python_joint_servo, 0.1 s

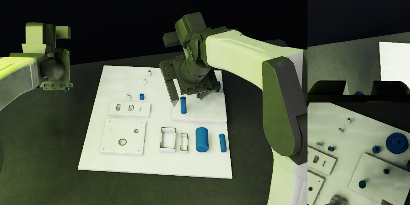R joints 10 105 80 -37 1 2, 405 -178 89, 46 7 -89, 14 -99 0, 74. L joints -13 115 87 -15 -2 -1, 510 139 95, 71 -13 -69, -18 -98 -1, 7. Camera -131 12 717, 65 -12 -75, -19 -98 0
right.servo_j([0.178, 1.840, 1.402, -0.652, 0.018, 0.038])
right.gripper.move(0.074)
left.servo_j([-0.220, 2.013, 1.512, -0.266, -0.028, -0.022])
left.gripper.move(0.007)

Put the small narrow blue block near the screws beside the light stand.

left.servo_j([-0.126, 1.942, 1.407, -0.206, 0.050, 0.049])
left.gripper.move(0.000)
